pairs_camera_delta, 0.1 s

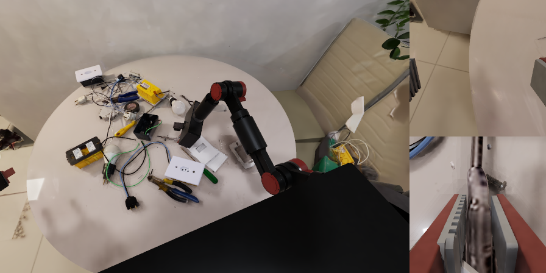R -94 11 765, -45 46 76, 14 -81 57, 14. L -604 116 560, -27 -20 94, 93 -30 20, 70. Base. Head -22 55. Camera 658, 0 -57 -82

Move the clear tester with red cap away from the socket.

R: position x=+3 y=-11 z=+1 rotation rx=+1.7 ry=-1.7 rz=+7.5 grip=-5 | L: position x=+0 y=+0 z=+0 | base forward=+0 left=+0 turn_left=+0.0 | head pan=+0.0 tilt=-0.1
